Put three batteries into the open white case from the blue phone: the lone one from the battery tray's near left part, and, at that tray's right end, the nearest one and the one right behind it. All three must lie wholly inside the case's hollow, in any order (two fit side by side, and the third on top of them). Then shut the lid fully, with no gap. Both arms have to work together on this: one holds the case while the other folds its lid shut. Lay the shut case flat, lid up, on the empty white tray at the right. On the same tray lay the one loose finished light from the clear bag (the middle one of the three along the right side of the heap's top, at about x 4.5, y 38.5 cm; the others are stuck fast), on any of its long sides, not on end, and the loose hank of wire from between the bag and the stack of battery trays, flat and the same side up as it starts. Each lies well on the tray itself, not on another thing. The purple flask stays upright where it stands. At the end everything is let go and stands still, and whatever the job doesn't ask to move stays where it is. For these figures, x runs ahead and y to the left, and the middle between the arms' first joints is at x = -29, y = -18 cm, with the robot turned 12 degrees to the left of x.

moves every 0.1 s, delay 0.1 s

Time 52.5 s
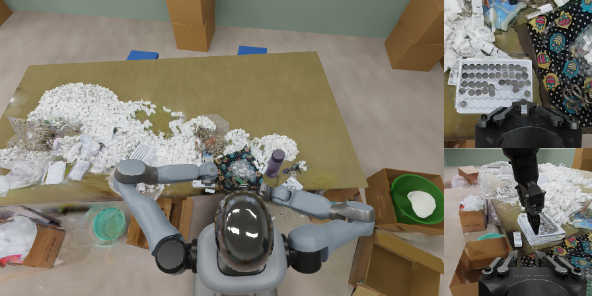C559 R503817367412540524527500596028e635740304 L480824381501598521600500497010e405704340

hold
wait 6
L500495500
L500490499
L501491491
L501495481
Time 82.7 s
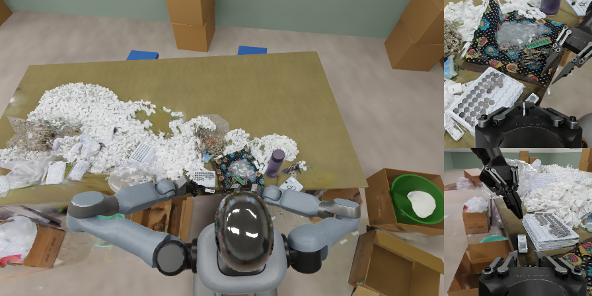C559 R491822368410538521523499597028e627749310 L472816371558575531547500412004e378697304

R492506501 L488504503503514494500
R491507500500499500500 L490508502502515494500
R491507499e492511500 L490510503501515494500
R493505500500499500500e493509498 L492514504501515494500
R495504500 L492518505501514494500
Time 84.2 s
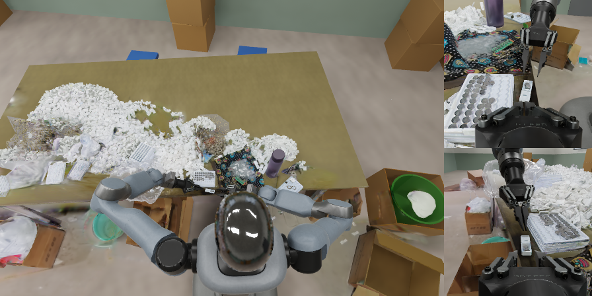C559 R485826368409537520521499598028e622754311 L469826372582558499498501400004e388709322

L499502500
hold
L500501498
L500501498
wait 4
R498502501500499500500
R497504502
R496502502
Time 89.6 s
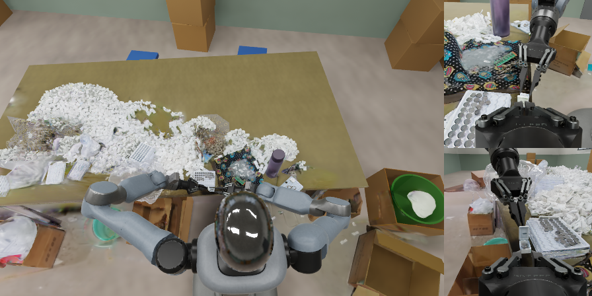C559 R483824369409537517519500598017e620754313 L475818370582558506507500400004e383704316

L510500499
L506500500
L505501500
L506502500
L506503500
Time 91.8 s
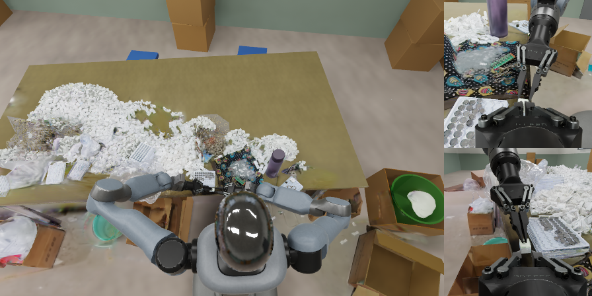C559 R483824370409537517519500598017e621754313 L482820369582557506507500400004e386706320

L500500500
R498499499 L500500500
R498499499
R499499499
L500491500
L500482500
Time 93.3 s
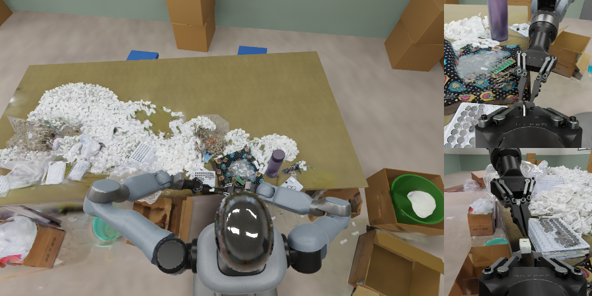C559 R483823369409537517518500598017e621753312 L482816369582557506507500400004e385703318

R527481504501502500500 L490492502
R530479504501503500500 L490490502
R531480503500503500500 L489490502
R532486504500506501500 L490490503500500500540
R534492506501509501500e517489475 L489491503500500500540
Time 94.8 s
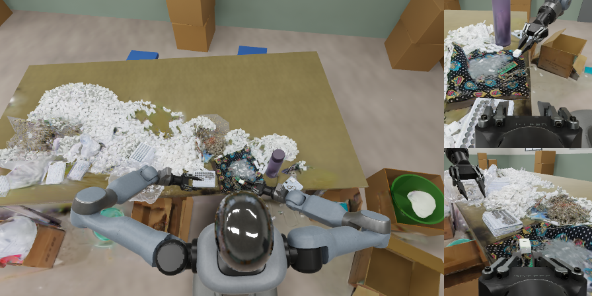C559 R527814376419537546550499587017e642733291 L468804371582557505506500400049e379698307

R522500500500504500500e505493487 L495497503
R530498499500505501500 L495497501
R539501499500507499500 L493496502
R523501500500504499500 L495497502
R521500498500503500500 L498499502
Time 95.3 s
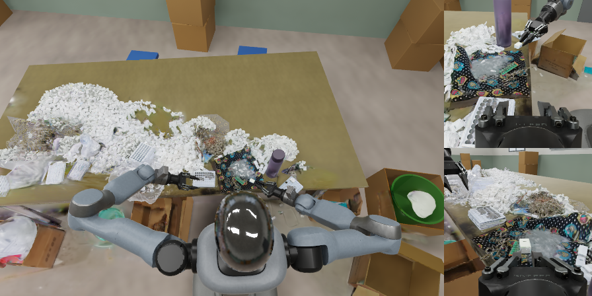C559 R542814377424537554558499582017e645727285 L465801371582557505507500400049e378697305

R530499498500504501500
R540502497499505499500
R524501498500503499500
R523502497500503500500
R530502496500504500500
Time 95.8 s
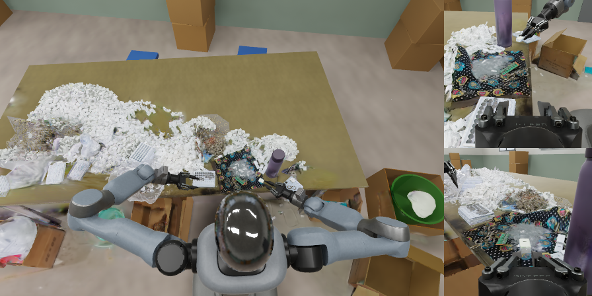C559 R554814377428536559563499578017e647720282 L465801371582557506507500400049e378697304

R540504496499505499500
R523502497499503500500
R523503497500503499500
R530502496500504500500
R540505495499505499500e502490491
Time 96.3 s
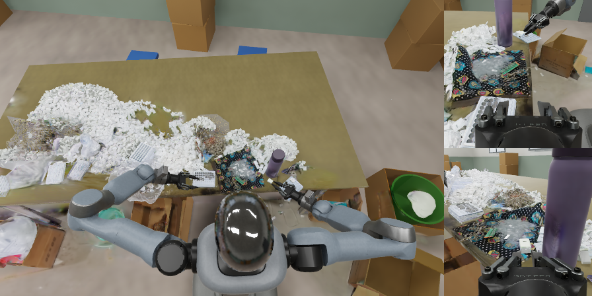C559 R568814376432536563568500574017e649715280 L465801371582557506507500400049e378697304

R524504496499503499500e501496492
R523503496500503500500
R530502496500504500500
R540505496500505499500
R524504497500503499500
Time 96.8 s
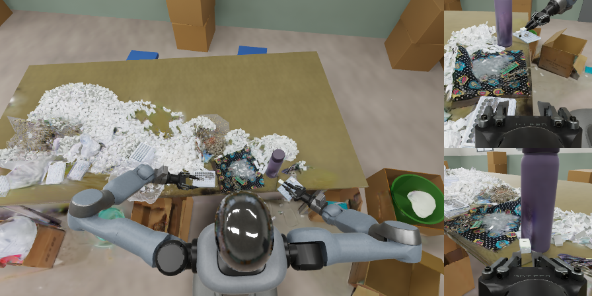C559 R584816375436536568573500568017e649712278 L465801371582557506507500400049e378697305

R523506496499503499500
R530505496500504500500
R536507495500504499500
R524505496
R518507498500501500500
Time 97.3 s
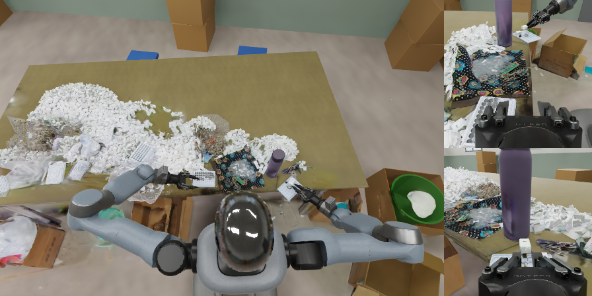C559 R597818373441537572577500564017e649711277 L465801371582557506507500400049e378697305

R516509499
R515511499499501500500
R513508499
R510507499e499508494
R508506499e499508493
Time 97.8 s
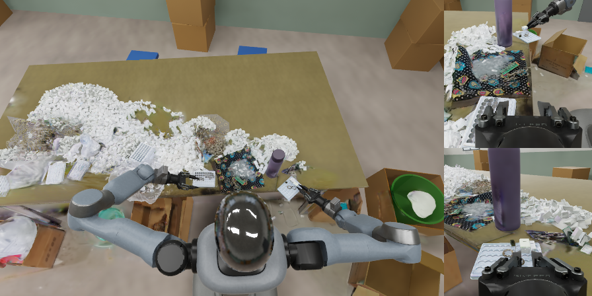C559 R604822373441537572578500563017e649713277 L465801371582557506507500400049e378697305

R507505499
R506504500
R505503501
R505502501501501500500
R505501501
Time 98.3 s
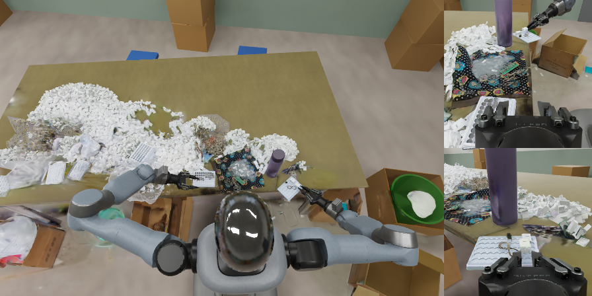C559 R607825373442537572578500563017e649716275 L465801371582557506507500400049e378697305

R503501500
hold
hold
hold
R500502500
R500505500
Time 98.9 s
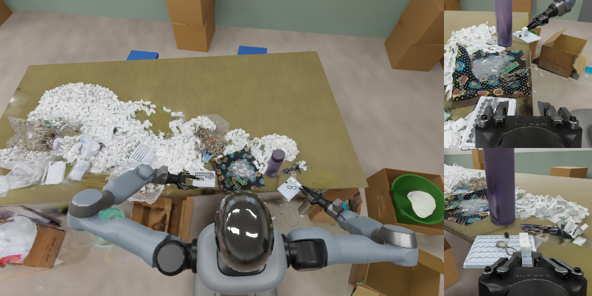C559 R608825373442537573578500562016e648717275 L465801371582557506507500400049e378697305

R500505501
R500504501
R500503501
R500502501
R500502501
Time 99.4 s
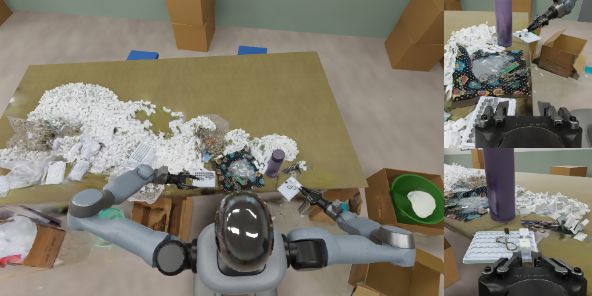C559 R609828373442537573578500562016e648720275 L465801371582557506507500400049e378697305

R500503501e498507492
R500504501e498508490
R501504499
R500500500
R500500500500500500500
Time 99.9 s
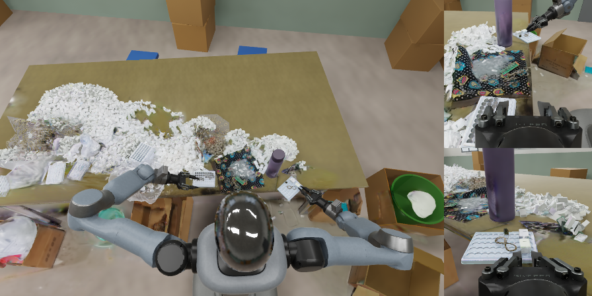C559 R608828374442536573578500562016e647722273 L465801371582557506507500400049e378697305

hold
hold
hold
R500499500
R500499500500500500514
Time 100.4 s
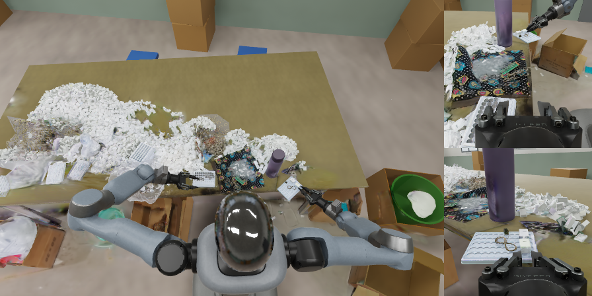C559 R608828374442536573578500562016e647722273 L465801371582557506507500400049e378697305

R500499500500500500510
R501499500500500500506
hold
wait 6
R500498500
R500495500
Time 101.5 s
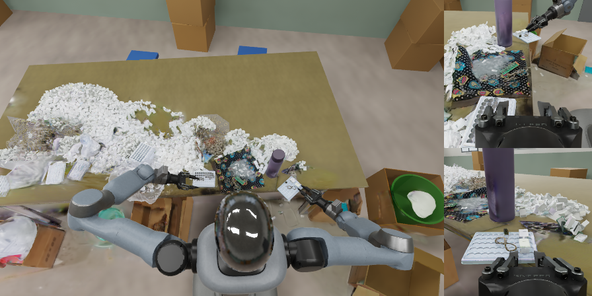C559 R608828374442536573578500562026e647722273 L465801371582557506507500400049e378697305

R499494500
R499494501
R499494501
R500495501e500499493
R499495500e500499492
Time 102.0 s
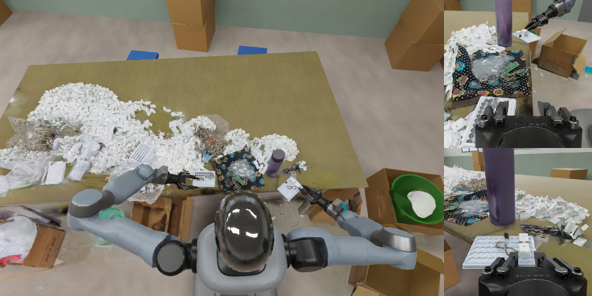C559 R608825374442536573578499563026e648719273 L465801371582557506507500400049e378697305

R496497498
R495498498
R495498499
R494499498
R494500498
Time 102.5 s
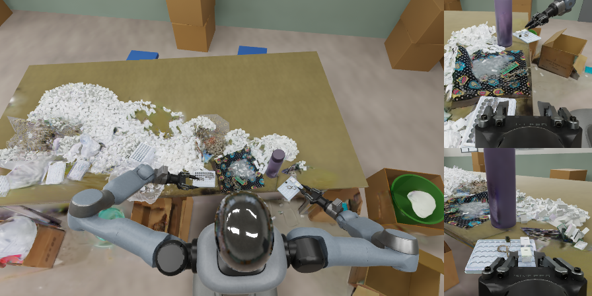C559 R607823374442536573578500562026e648718271 L465801371582557506507500400049e378697305

R494500498e499503492
R494500497e499504491
R494501497
R496503498
R498503500
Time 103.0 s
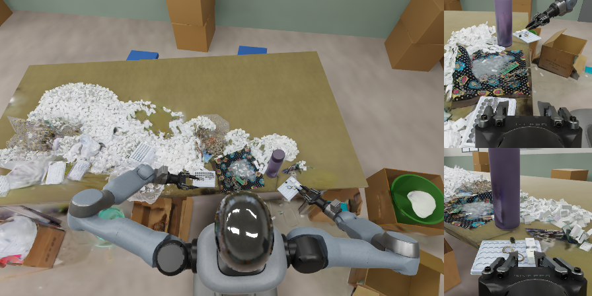C559 R605823372442536573578500563026e648719269 L465801371582557506507500400049e378697305

R499503500
R500503501
R499503501e496511489
R499503501e496512487
R501504499
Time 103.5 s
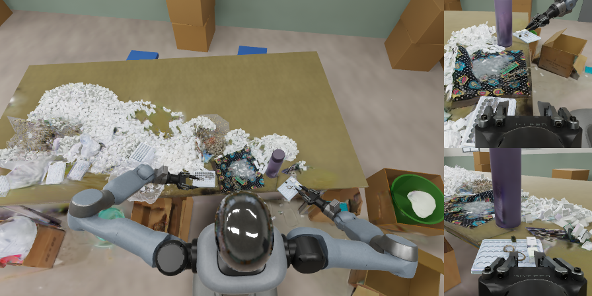C559 R604824373441536573578499563026e647721267 L465801371582557506507500400049e378697305

R501504499
R500505500
R500500500
R500500500
hold
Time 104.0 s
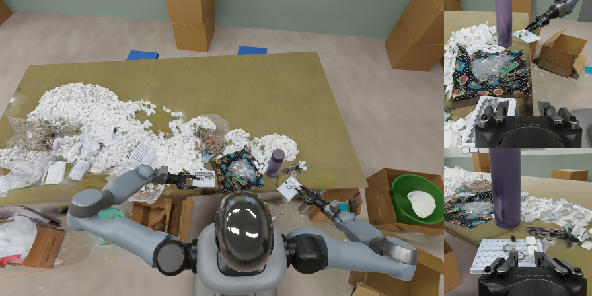C559 R604825373442535573578500562026e647723266 L465801371582557506507500400049e378697305

hold
R500493500
R500486500
R504478495498502498524
R507475488494505496524e509432535
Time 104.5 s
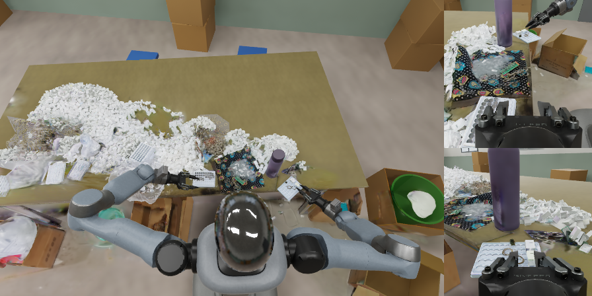C559 R606821373443536574579499561029e648716269 L465801371582557506507500400049e378697305

R505477483492505495516
R503480481491505495500
R499490486494503498500e495466520
R495497493
R498501499
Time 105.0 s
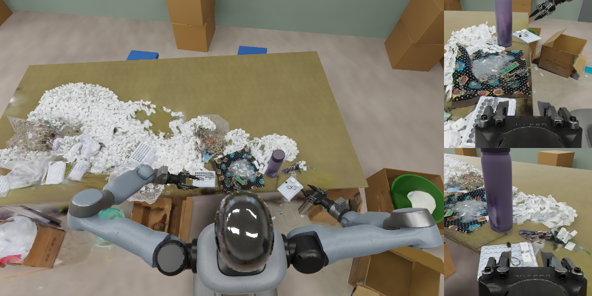C559 R610811367453548574584499554049e648688284 L465801371582557506507500400049e378697305

R499500500
hold
hold
hold
hold
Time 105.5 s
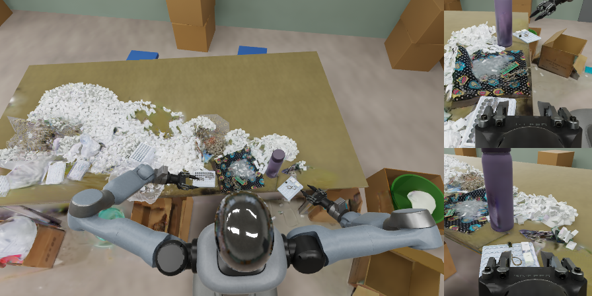C559 R609811367453548574584499554049e648688284 L465801371582557506507500400049e378697305

hold
hold
hold
hold
hold
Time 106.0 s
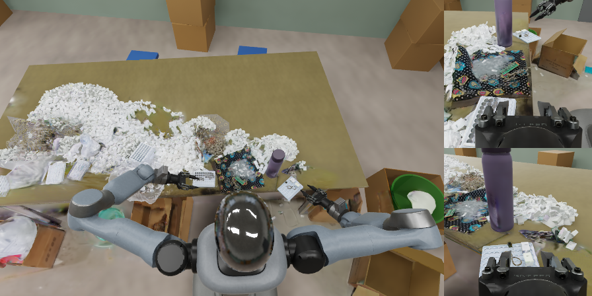C559 R609811367453548574584499554049e648688284 L465801371582557506507500400049e378697305

hold
hold
hold
hold
hold
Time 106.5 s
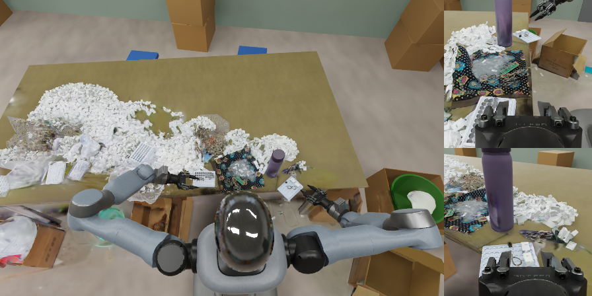C559 R609811367453548574584499554049e648689284 L465801371582557506507500400049e378697305

done
